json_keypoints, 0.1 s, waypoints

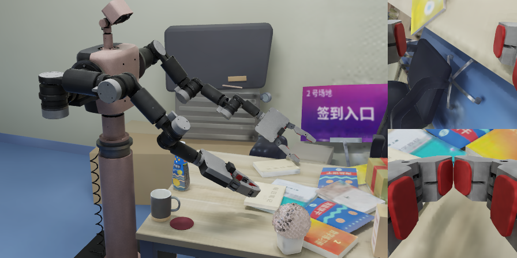R 697 -165 124, 71 44 -56, 47 -88 -10, 12. L 808 430 72, 84 -3 -54, -51 -34 -79, 106. Camera 993 -1679 931, -32 88 -34, 94 34 0
{"right": {"points": [611.8, -217.6, 191.0, 689.1, -150.9, 125.9, 704.1, -179.1, 122.7]}, "left": {"points": [707.1, 433.1, 136.6, 776.0, 408.8, 22.5, 840.6, 451.4, 121.8]}}

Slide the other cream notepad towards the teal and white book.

{"right": {"points": [610.8, -216.6, 190.8, 688.4, -150.7, 125.1, 703.4, -179.6, 122.0]}, "left": {"points": [707.0, 431.6, 133.4, 776.4, 408.3, 19.4, 840.2, 452.0, 118.9]}}
